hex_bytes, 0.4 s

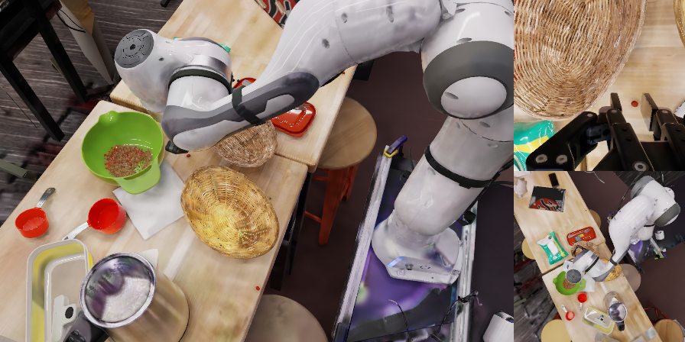R -145 768 546, 14 97 19, -41 23 -88, 27. Camera 848, 0 86 52, 100 1 0

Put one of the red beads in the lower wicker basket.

73382183969D770537B5D
